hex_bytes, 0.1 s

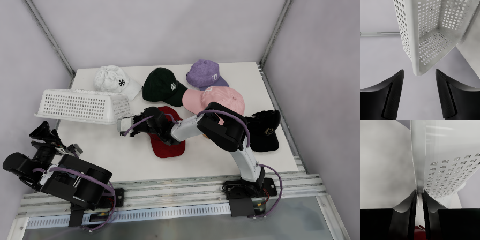R -240 717 472, -95 16 27, 9 -69 72, 10. L -497 650 390, 13 1 99, 2 100 -2, 54. Camera 841, 0 84 55, 100 0 0

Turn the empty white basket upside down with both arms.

800800800800800800FFF7F277A8008117FB8125CF
